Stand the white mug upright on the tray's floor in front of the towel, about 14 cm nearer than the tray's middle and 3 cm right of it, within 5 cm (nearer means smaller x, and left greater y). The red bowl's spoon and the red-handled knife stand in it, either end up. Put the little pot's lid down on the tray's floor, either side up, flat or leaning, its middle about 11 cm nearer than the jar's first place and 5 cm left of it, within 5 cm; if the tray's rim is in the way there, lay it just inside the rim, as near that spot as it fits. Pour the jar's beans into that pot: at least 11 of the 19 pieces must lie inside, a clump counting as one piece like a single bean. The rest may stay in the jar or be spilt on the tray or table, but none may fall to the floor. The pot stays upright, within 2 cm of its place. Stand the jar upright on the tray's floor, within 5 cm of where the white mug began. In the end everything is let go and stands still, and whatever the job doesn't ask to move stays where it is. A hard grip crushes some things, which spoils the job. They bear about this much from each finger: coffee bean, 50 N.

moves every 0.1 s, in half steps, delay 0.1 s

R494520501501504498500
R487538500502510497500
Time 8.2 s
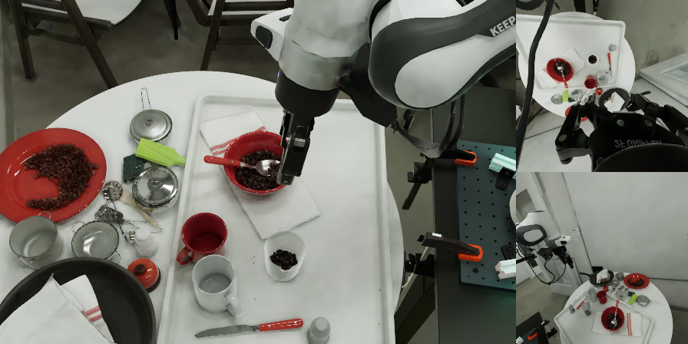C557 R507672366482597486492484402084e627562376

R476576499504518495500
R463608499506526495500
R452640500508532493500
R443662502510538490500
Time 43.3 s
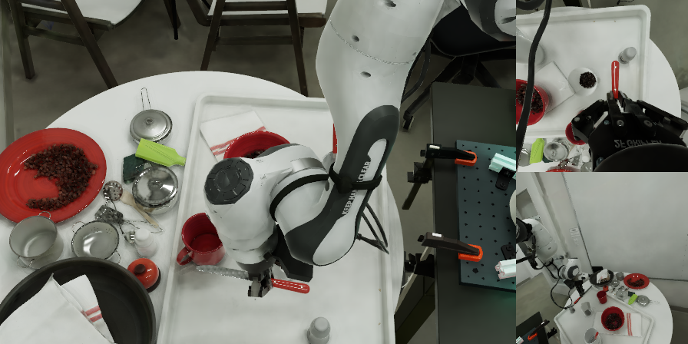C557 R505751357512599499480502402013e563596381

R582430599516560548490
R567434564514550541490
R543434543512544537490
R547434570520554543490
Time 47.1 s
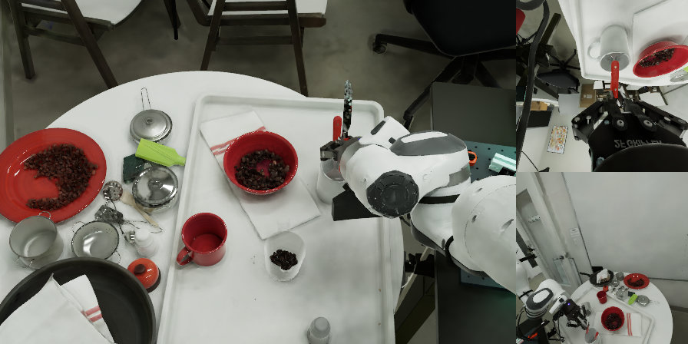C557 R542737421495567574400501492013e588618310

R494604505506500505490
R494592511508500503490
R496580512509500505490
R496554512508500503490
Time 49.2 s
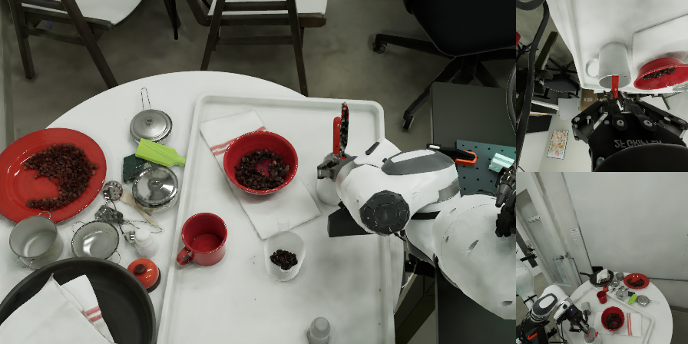C557 R542749420495568573400501493013e583626310

R504494501
R506496502
R509496502
R509496502
R509496505501510498490
R509496505501520498490
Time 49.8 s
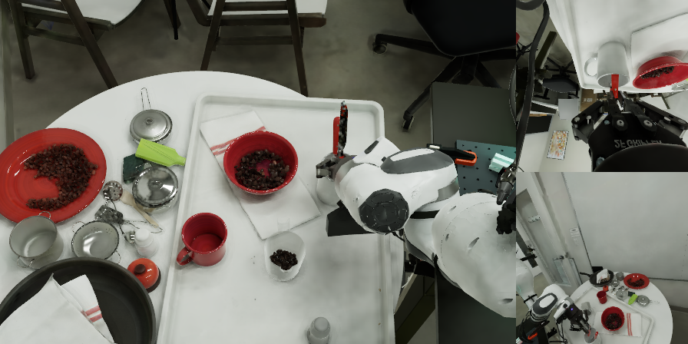C557 R541748420495568573400500494013e583625310

R508498503501534498490
R503500500503544500490
R497514500503544502490
R496524502505542504490
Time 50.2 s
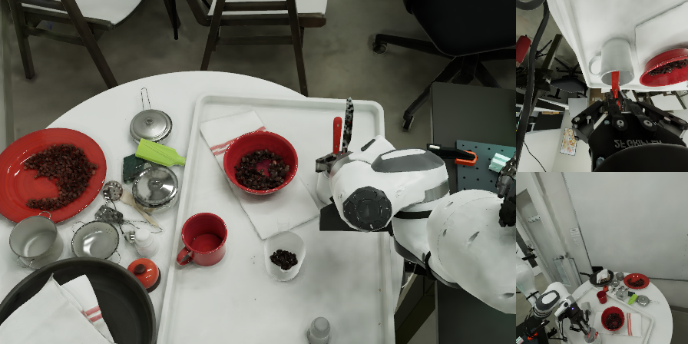C557 R543747421507567574400502507013e582623311

R498534506506532505490
R499538512508526503490
R499532514509516502490
R500528513509510502490
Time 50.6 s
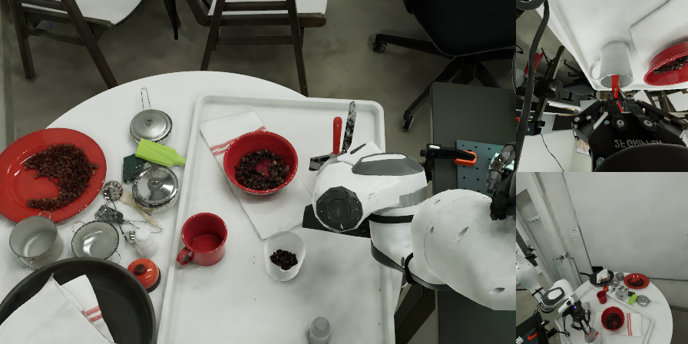C557 R543750420517568572402502521013e580623313

R500522510509506502490
R502518507508506503490
R501516506506506502490
R501514506506506502490
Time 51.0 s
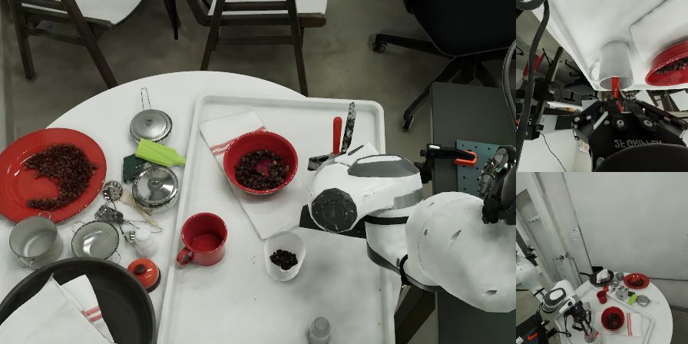C557 R543751421518567572403501523013e579626313

R499514504506504502490
R499510504
R499506504
hold
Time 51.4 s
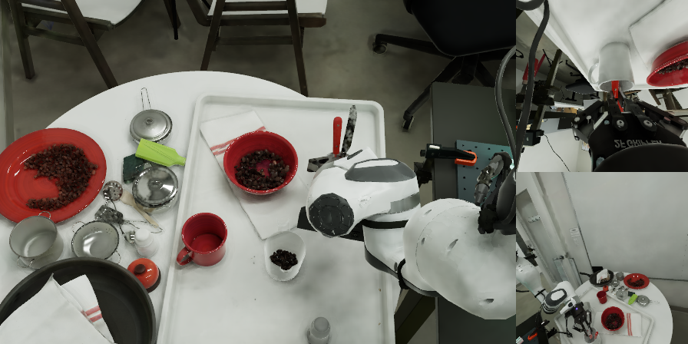C557 R543753422519565573403500525013e579628312

hold
R500496497
R501494496
R501494496
R501494496
R501494496
R501494496
R502494497
R502494497
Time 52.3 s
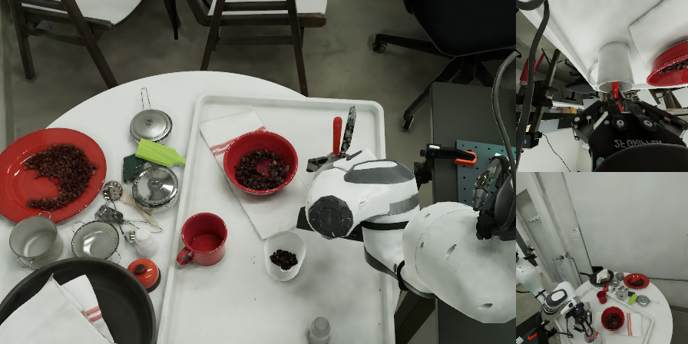C557 R542753422519565574403500525013e579630312

R504496498
R504496498
R506498499
hold
